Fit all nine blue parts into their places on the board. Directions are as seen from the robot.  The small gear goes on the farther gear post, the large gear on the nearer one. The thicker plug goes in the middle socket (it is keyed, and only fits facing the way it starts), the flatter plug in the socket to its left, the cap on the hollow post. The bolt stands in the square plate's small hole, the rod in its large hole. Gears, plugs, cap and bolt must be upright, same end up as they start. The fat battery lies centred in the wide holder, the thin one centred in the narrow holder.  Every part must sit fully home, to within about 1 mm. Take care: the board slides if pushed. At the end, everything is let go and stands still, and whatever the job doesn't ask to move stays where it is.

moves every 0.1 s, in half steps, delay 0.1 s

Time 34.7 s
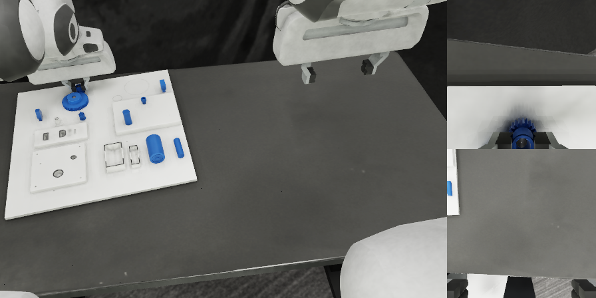C548 R542598376501600501598499518078e562514262 L408671456500600500597500524014e421565351

hold
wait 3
L500502500500500500514
L500502500500500500514
L500502500500500500509
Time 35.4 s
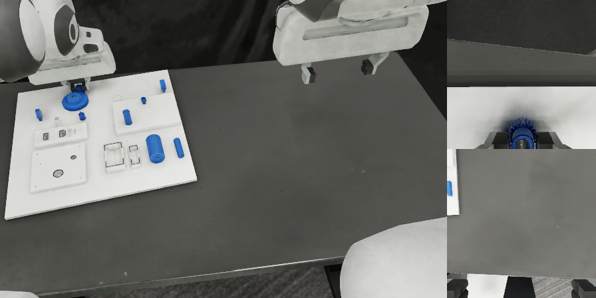C548 R542598376501600501598499518078e562514262 L409671456500600500597500524029e421565351

hold
hold
hold
hold
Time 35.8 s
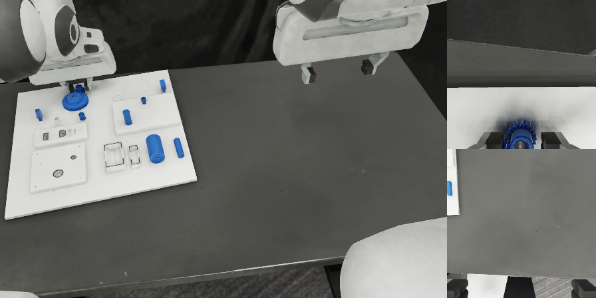C548 R542598376501600501598499518078e562514262 L409672456500600500597500524027e421565351

hold
L501480497
L501462496
L505436494
L508414491
L539420490
L567436487
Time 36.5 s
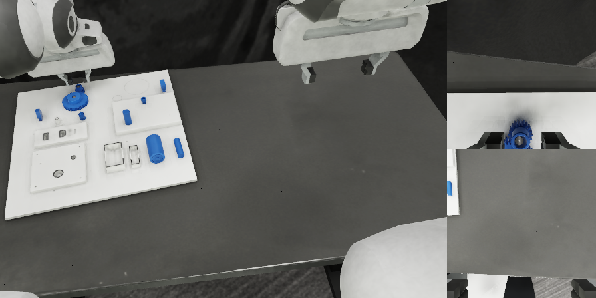C548 R542598376501600501598499518078e562514262 L409665459500600502597500523027e422563350

L593462481
L605480479494496500500
L606486477494496500500
L574488474496496499500
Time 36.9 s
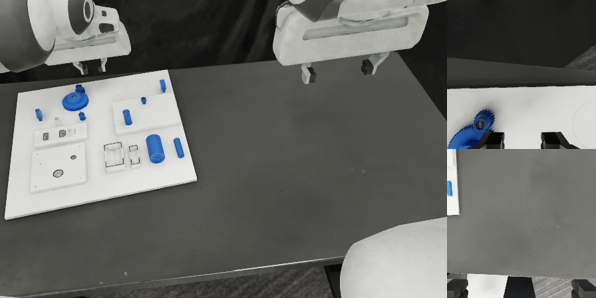C548 R542598376501600501598499518078e562514262 L421660460500600502598500522027e427560350

L568484476496496499500
L568482476496494501500
L581480478496494501500
L565480479496494501500
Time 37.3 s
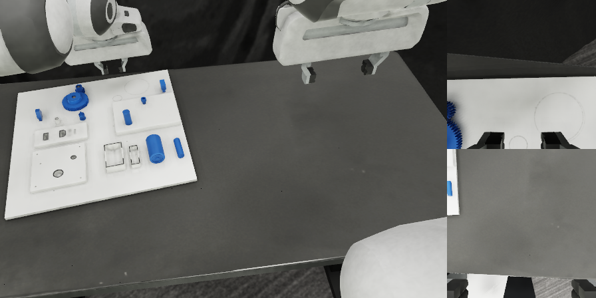C548 R542598376501600501598499518078e562514262 L433660460500600502598499522027e432560350

L571480479496496501500
L573480479496496501500
L582480482494496502500
L562480482494496502500
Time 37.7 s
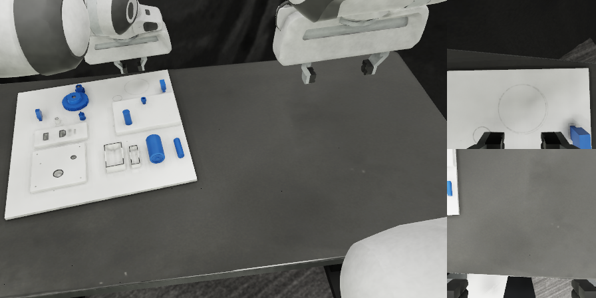C548 R542598376501600501598499518078e562514262 L445659460500600503598499522027e436559350

L560480485494496502500
L555482489496496501500
L551484490496496501500
L541500491496496501500
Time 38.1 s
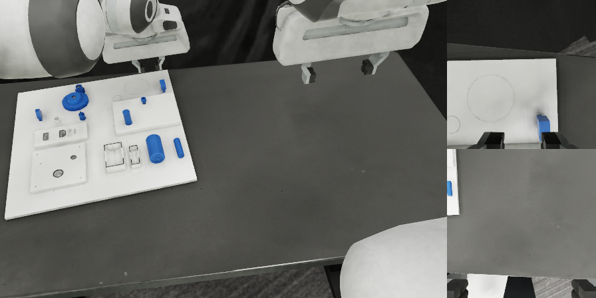C548 R542598376501600501598499518078e562514262 L455658459501600502598499522027e440559350

L529512491496494501500
L517522493497494503500
L509524495497494503500
L506524498
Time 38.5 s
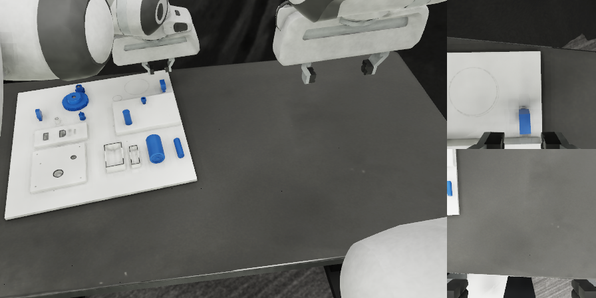C548 R542598376501600501598499518078e562514262 L460660458501600501598499522027e443560350

L503520501
L501518502
L501516504
L501516504
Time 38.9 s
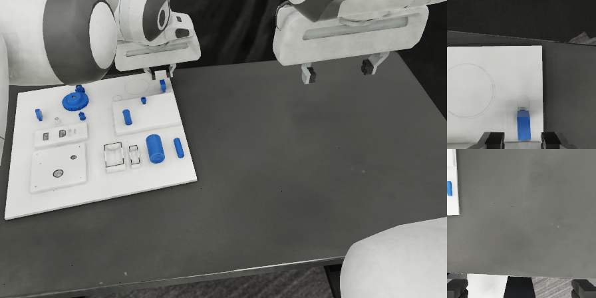C548 R542598376501600501598499518078e562514262 L461663458501600500597499522027e443562351

L501512504
L501506502
hold
hold
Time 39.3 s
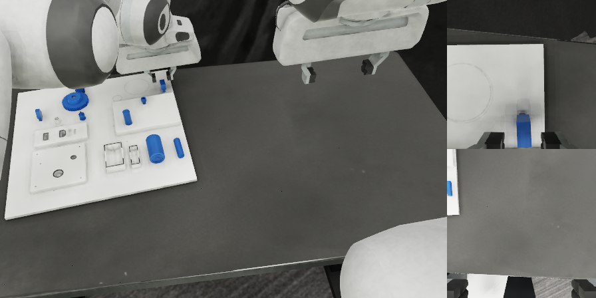C548 R542598376501600501598499518078e562514262 L461665458501600500597499523027e443564351

hold
hold
hold
hold
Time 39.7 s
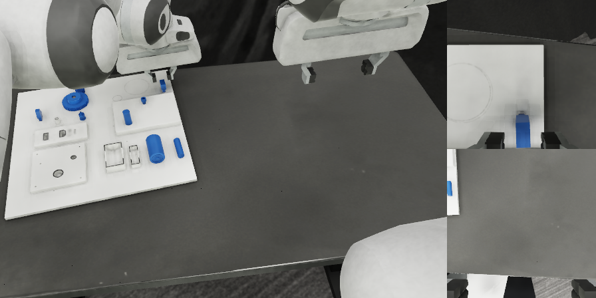C548 R542598376501600501598499518078e562514262 L461665458501600500597499524027e443564351

hold
L501502502501498502500
L501504504500496500500
L501510504
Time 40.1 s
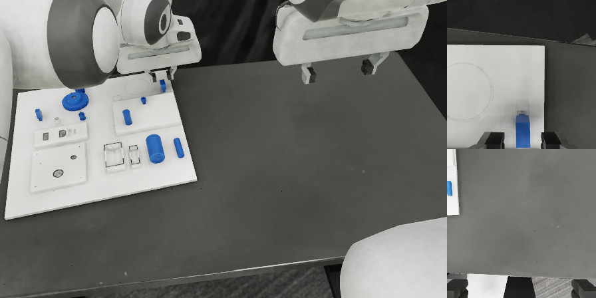C548 R542598376501600501598499518078e562514262 L461665458500600500597500525027e443564351

L501516502
L501516502
L501520502
L501520504
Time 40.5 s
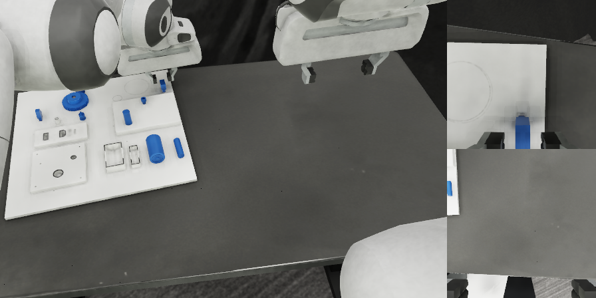C548 R542598376501600501598499518078e562514262 L461667458500600500596500526027e443565351

L501516504
L501514504
L501512504
L501508502
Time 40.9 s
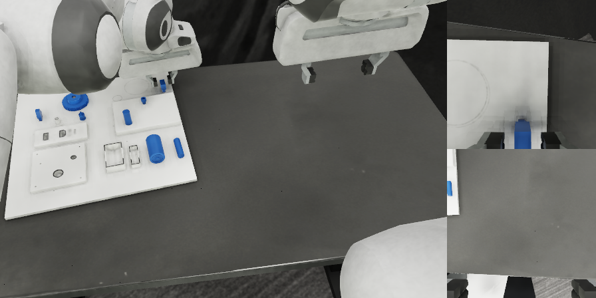C548 R542598376501600501598499518078e562514262 L461669459500600500596500526027e443566352

L501506502
L501504502
hold
L501502502500500500495
L501502502500500500495
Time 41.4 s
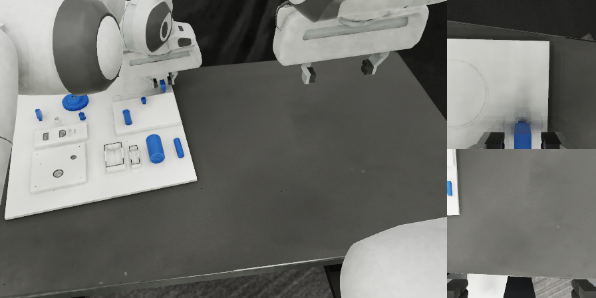C548 R542598376501600501598499518078e562514262 L461669459500600500596500526026e443567352

L501502502500500500491
L501502502500500500491
L500502500500500500491
L500502500500500500495
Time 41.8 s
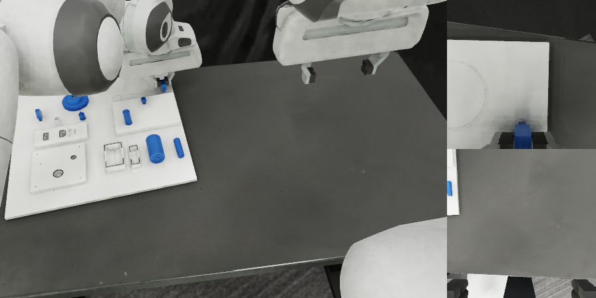C548 R542598376501600501598499518078e562514262 L461670459500600500596500526011e443567352

L500502500500500500495
L500502500500500500495
L500502500500500500506
hold
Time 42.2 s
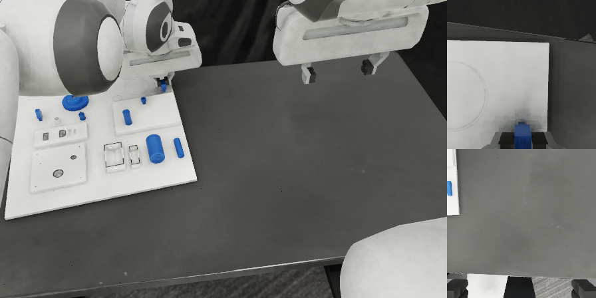C548 R542598376501600501598499518078e562514262 L461670459500600500596500526011e443567352

hold
hold
L499482498
L499464498
L493442492
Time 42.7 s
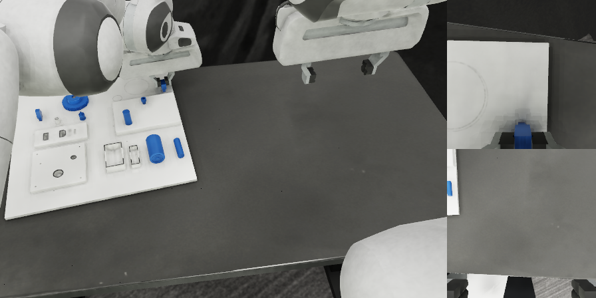C548 R542598376501600501598499518078e562514262 L461669459500600501596500526011e443567352

L484422484
L461422462497500497500
L437432440494500495500
L426448427492502494500
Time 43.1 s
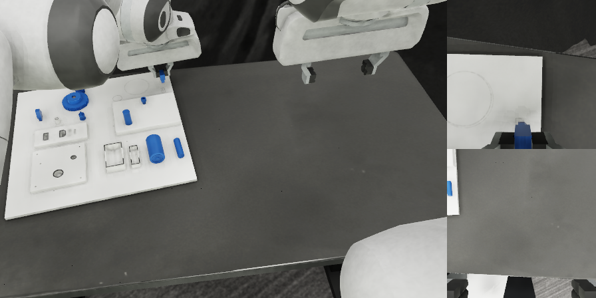C548 R542598376501600501598499518078e562514262 L459662460500600502596500528011e442562350

L419462417493504492500
L422472412495506491500
L422478407496506489500
L444480421497506490500
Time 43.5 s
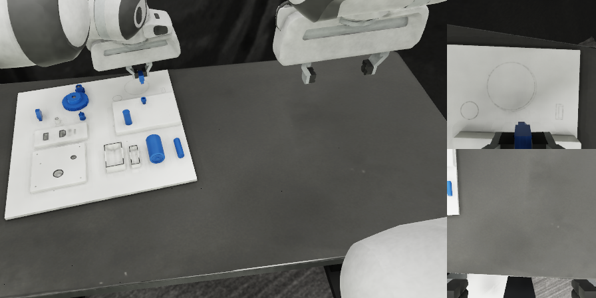C548 R542598376501600501598499518078e562514262 L446659452500600500596499528011e436553347

L445478421496506489500
L443478420496506489500
L435478414498504486500
L447478427498504486500
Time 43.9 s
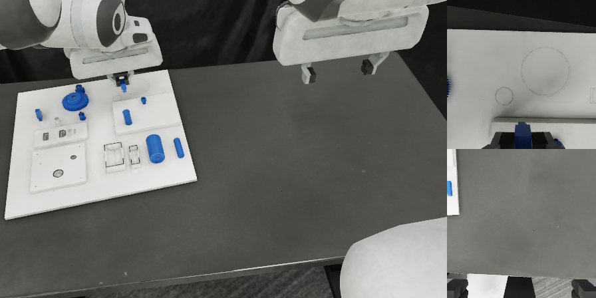C548 R542598376501600501598499518078e562514262 L438659446502600499596499526011e432548344

L444478423498502486500
L441476420498504486500
L433478416498504486500
L449478426498504488500
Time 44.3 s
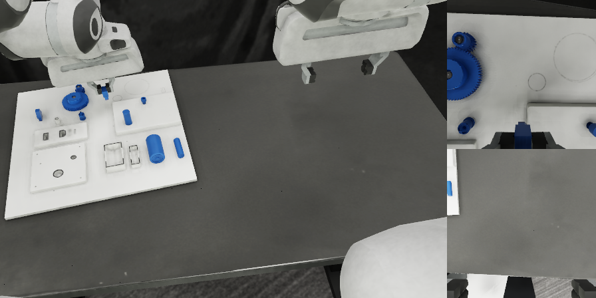C548 R542598376501600501598499518078e562514262 L429659439505600498597496526011e427543341

L447478425500502487500
L446478423500502487500
L437478415500502487500
L452480427501502489500
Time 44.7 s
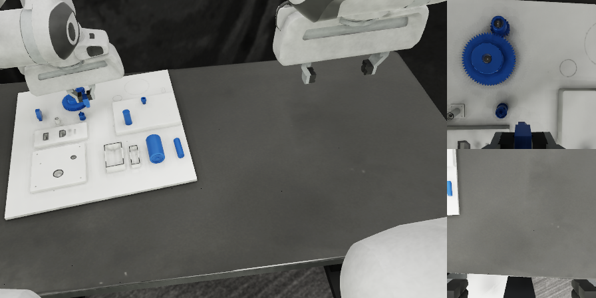C548 R542598376501600501598499518078e562514262 L419659432507600497597494525011e423539338

L452480427501502489500
L457480430500502487500
L460480435500502487500
L470494445501502489500
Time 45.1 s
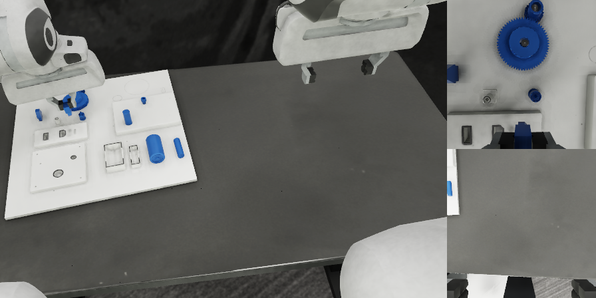C548 R542598376501600501598499518078e562514262 L411659426509600496597492525011e419536335

L483506453501502491500
L494514460501502491500
L500516466501502491500
L500510473501502491500
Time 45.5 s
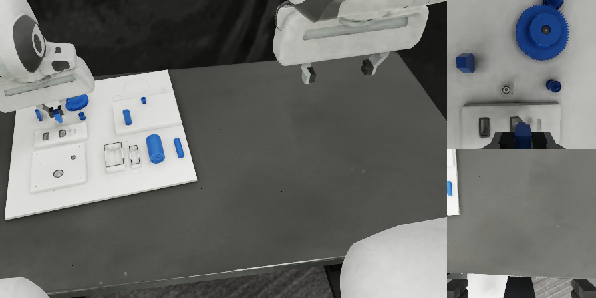C548 R542598376501600501598499518078e562514262 L407661422510599496597491525011e417535333

L499510477502502493500
L498512480504500492500
L498514480502500493500
L500518479502500493500
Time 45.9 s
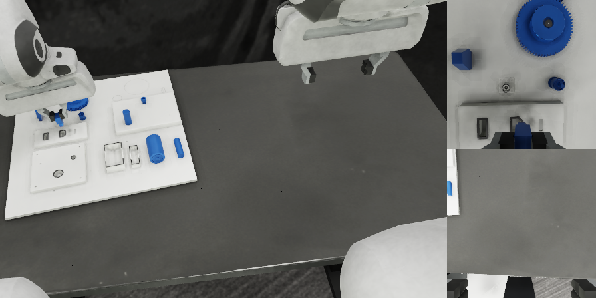C548 R542598376501600501598499518078e562514262 L407663421510599496597491524011e417536334

L498518480501500491500
L498512482502500493500
L498506482502502493500
L497500484502502493500
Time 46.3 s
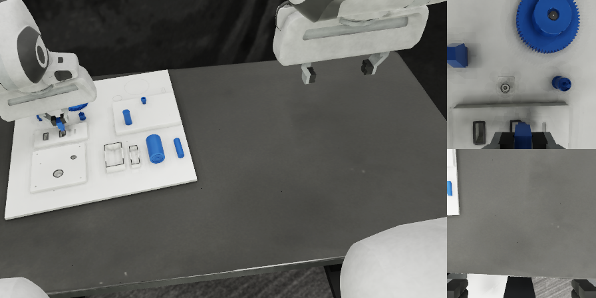C548 R542598376501600501598499518078e562514262 L407666421510599496597491524011e416537335

L497496484502502493500
L497496484502500493500
L497496484502500493500
L497496484502500493500
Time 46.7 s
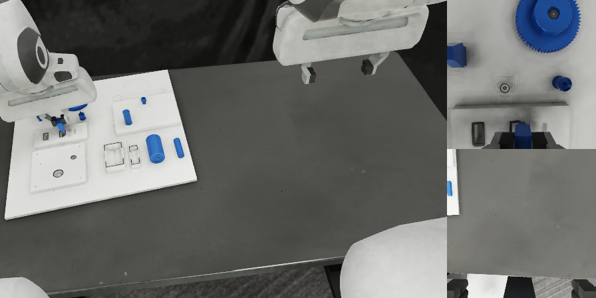C548 R542598376501600501598499518078e562514262 L407666420511599496596490524011e416538335

L500496485
L501494489
L504490492
L505488494
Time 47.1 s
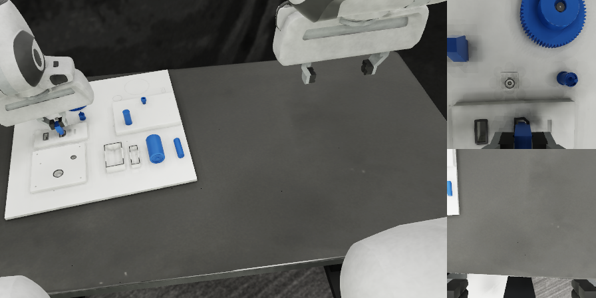C548 R542598376501600501598499518078e562514262 L407666419514599497596487524011e416537335

L503490497
L501494497
hold
hold
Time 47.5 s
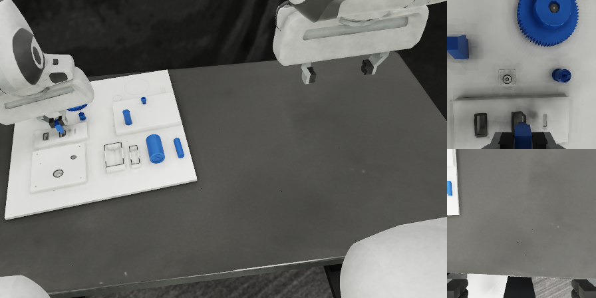C548 R542598376501600501598499518078e562514262 L407665418514599497596487524011e416536334

L498504501
L499504503
L499504503
L499504503
L499504503
L499504503
L499504503
L499506503
L499508503
L499508503
L499510503
L497512503
L497514503
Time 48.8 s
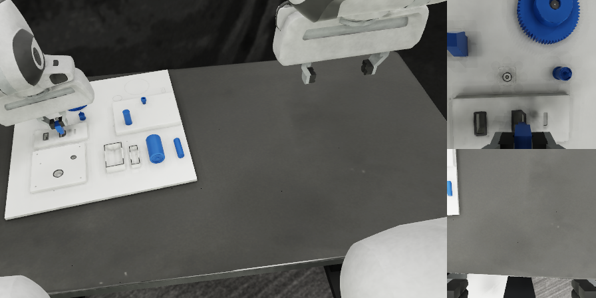C548 R542598376501600501598499518078e562514262 L407665418514599497596487524011e416536334

L497512505
L497508505
L498506507
L498504507
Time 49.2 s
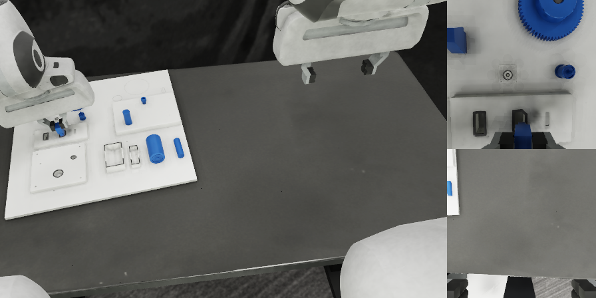C548 R542598376501600501598499518078e562514262 L407666418514599496596487524011e416536334

L498504507
L498504507
L498504507
L497504505
L497502505
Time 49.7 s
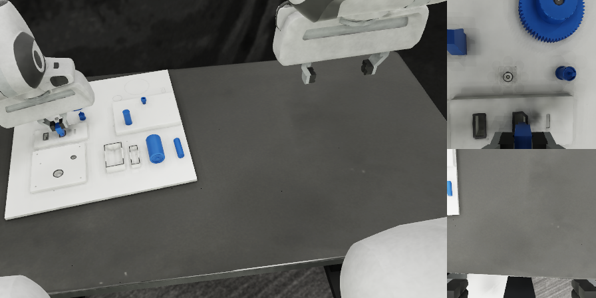C548 R542598376501600501598499518078e562514262 L407667418514599497596487524011e416537334

hold
hold
hold
hold
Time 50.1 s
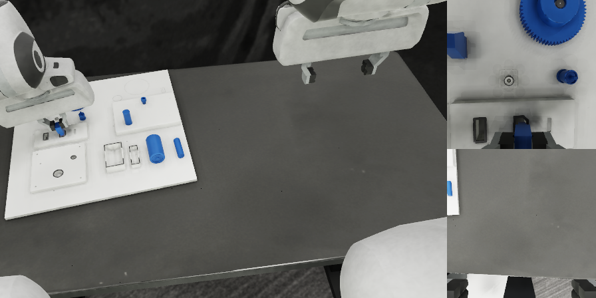C548 R542598376501600501598499518078e562514262 L407667419514599497596487524011e415537335

hold
L501504497
L501508497
L501510497
L502512499
L500508500
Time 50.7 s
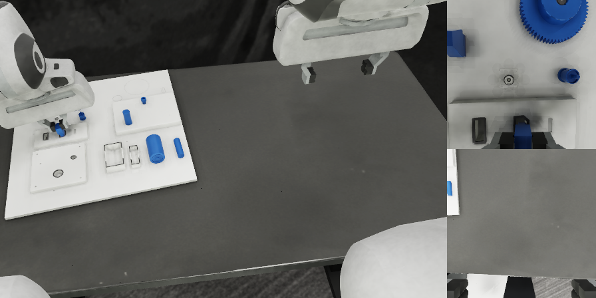C548 R542598376501600501598499518078e562514262 L407668418514599497596487524011e415538335

L499508503
L495508504
L492508502
L490508503
L490506503
L492506502501500502500
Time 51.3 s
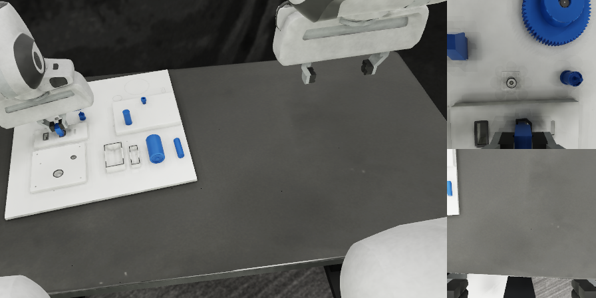C548 R542598376501600501598499518078e562514262 L406668419514599497596487524011e415538335

L492504501501500504500
L496504499502500508500
L497506499502500514500
L501506497504500518500
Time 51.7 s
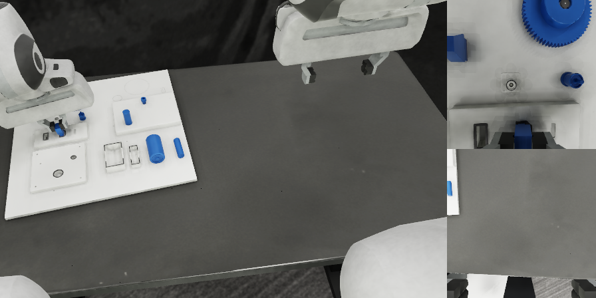C548 R542598376501600501598499518078e562514262 L406668419513599497596488524011e416538336

L503508497505500522500
L506508498505498523500
L506506498505498523500
L504502499505498517500
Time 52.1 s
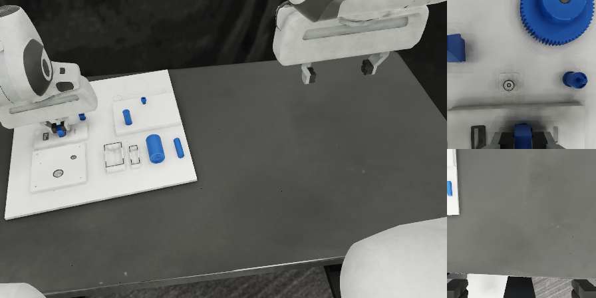C548 R542598376501600501598499518078e562514262 L407670419506600498597494523011e419538337

L503500497504498513500
L503498497503498510500
L503498497502496508500
L503498497502496508500
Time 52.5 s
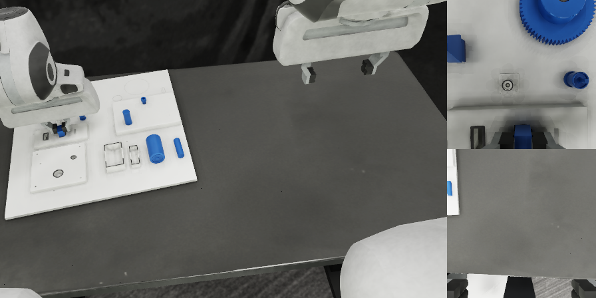C548 R542598376501600501598499518078e562514262 L407670419503600499597497522011e421538337

L503498497502496508500
L503498497504498505500
hold
hold
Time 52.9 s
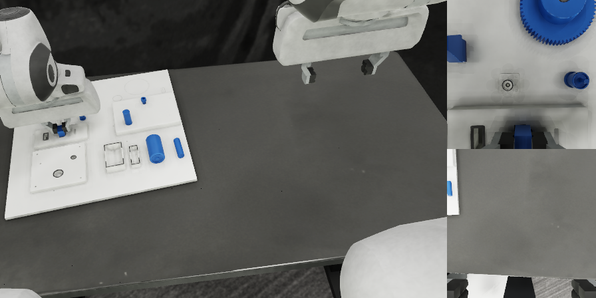C548 R542598376501600501598499518078e562514262 L407670419502600500597498523011e421538337

hold
hold
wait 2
L501498497501498504515
L501498497501498504515
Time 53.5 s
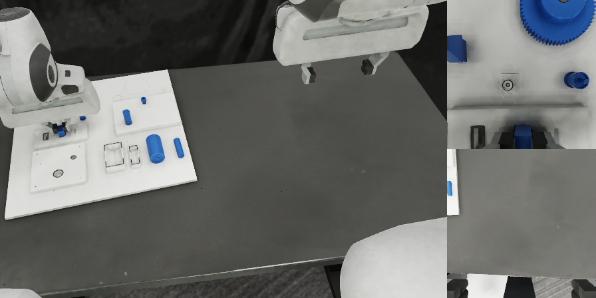C548 R542598376501600501598499518078e562514262 L407670419502600500597498523013e421538337

L503498497501498504509
L504500492
L504500492
L502498493
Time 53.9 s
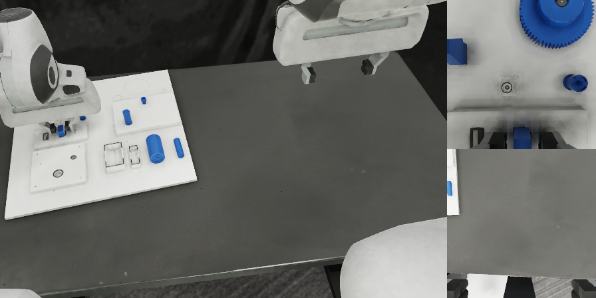C548 R542598376501600501598499518078e562514262 L407670419500600501597499523024e421538337

L499496496
L497496499
L499478496
L500460494
L501436496
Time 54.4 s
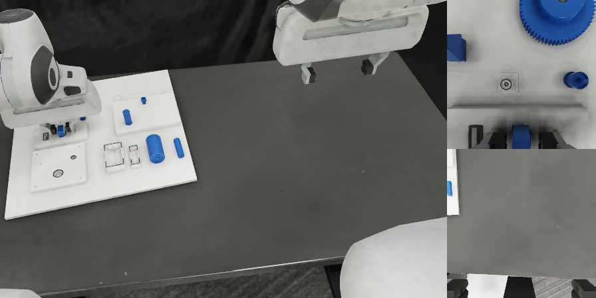C548 R542598376501600501598499518078e562514262 L407670419500600501597500524024e422538336

L503418495
L516426516
L528442535
L538468555496500499507
